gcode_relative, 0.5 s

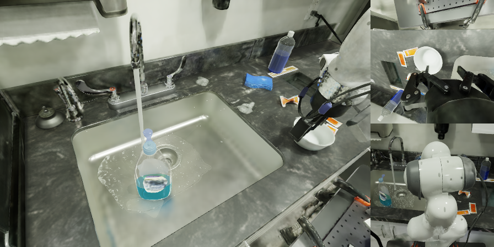R 348 6 82, 6 -25 -97, 7 97 -25, 89. Camera 257 530 467, 54 -46 -71, -58 -81 8

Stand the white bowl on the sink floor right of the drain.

G91 G1 X0.5 Y-11.1 Z-34.9 A-0.3 B0.5 C0.0 S25.8
